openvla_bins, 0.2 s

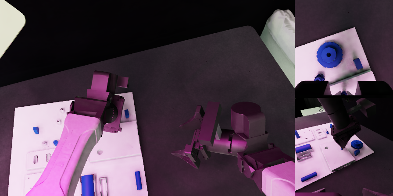R 87 114 687, -86 -8 50, 33 -84 44, 73. L -106 88 770, 8 6 100, 98 16 -9, 9. Camera 769, 1 -46 -89

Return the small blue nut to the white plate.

128 128 128 128 128 128 255 128 128 128 138 129 127 0
